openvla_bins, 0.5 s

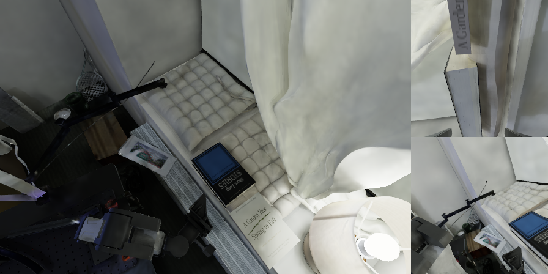R -15 233 816, 65 -61 45, -11 51 85, 74. Camera 891, 0 -50 -87

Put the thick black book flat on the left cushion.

124 119 133 126 127 129 255
